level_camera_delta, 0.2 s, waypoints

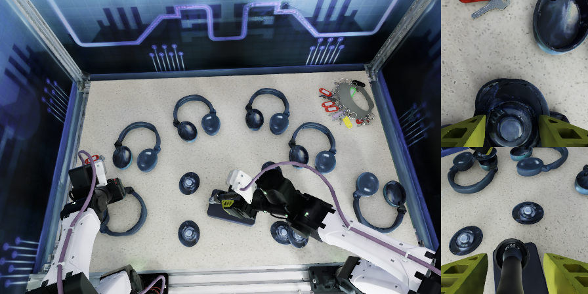R 15 762 189, -78 57 28, 38 7 92, 44. L -363 860 232, -18 88 44, 93 0 37, 43. Camera 917, -1 92 40, 100 1 0

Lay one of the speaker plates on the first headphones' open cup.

R500500500500500500501 L498496506504502500476
